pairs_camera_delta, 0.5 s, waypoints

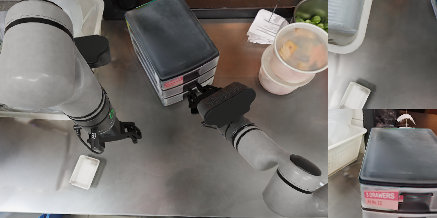R 80 -47 662, -36 -49 80, 87 -48 9, 18. L -94 64 539, 6 36 93, 99 -16 0, 61. Camera 713, -5 -36 -93

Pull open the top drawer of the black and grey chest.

R: position x=+1 y=-18 z=-14 rotation rx=+20.0 ry=-11.5 rz=+6.3 grip=-2 | L: position x=+0 y=+0 z=+1 rotation rx=+0.1 ry=-0.1 rz=+0.0 grip=+1
